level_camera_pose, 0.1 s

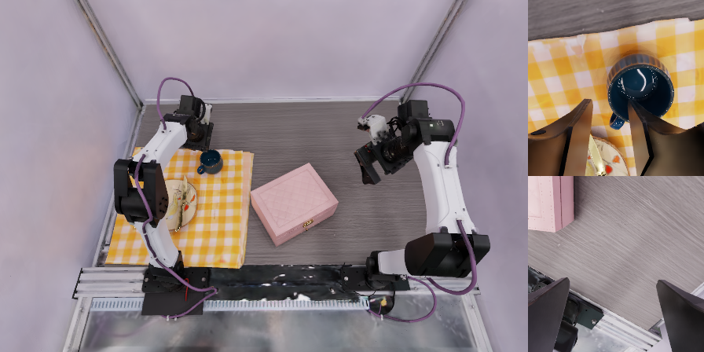R 311 717 425, -25 91 32, 81 2 58, 86. L -240 840 601, 1 87 49, 98 8 -17, 34. Camera 947, -1 87 50, 100 1 0
R578679356475591532581502558086 L440710400501587549598508483034

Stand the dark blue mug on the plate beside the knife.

R578679356475591532581501558087 L438718400496589545598513483032
